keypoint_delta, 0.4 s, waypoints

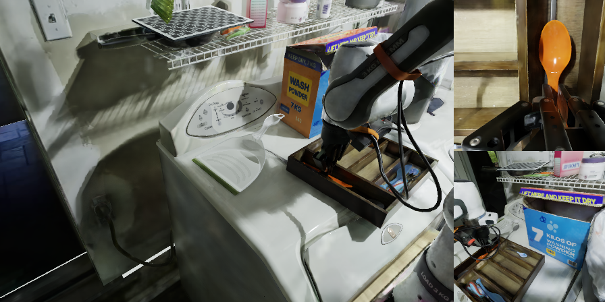R 272 523 628, 0 100 -1, -77 0 -64, 12. Camera 557, 0 58 81, 100 0 0

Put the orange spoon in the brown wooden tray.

R500500500510500508490500492
